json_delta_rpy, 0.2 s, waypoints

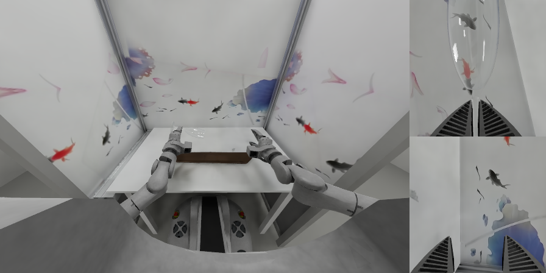R 362 -272 174, 98 3 -18, 17 2 98, 78. L 419 184 207, 100 -3 2, 2 23 -97, 9. Base. Camera -237 23 577, 83 0 -55, 0 -100 -1

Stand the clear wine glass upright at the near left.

{"right": {"position": {"x": -4.0, "y": -6.0, "z": -6.0}, "rotation": {"roll": 8.8, "pitch": 2.3, "yaw": -3.0}, "grip": 0.67}, "left": {"position": {"x": -20.0, "y": 30.0, "z": -10.0}, "rotation": {"roll": -9.2, "pitch": 1.2, "yaw": 1.6}, "grip": 0.03}, "base": {"forward": -0.9, "left": 0.8, "turn_left": 0.0}}
